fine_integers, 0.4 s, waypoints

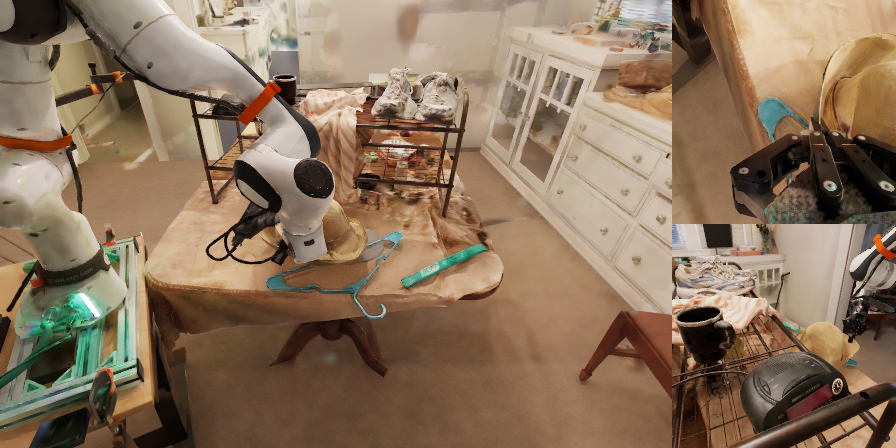R 444 -137 125, -3 55 -83, 70 61 37, 2. Camera 270 -804 675, 35 74 -57, 91 -42 0
44418,-13740,12536,-10471,-25866,-7610,233

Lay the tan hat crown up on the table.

43056,-13166,13691,-10212,-25748,-8171,0
